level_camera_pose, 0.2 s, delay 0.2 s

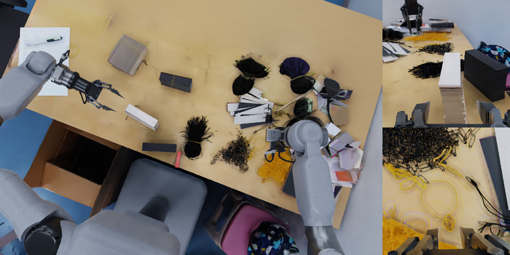R 324 1096 60, -4 100 0, 6 0 100, 24. L -273 1035 198, 85 31 -42, -45 1 -90, 57. Camera 1137, 0 99 10, 100 0 0
R581774265496600500506500600024 L432759300585531458455501410057

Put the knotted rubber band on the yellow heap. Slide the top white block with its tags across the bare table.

R581781265497600499498501600024 L440763295586528457455500411056
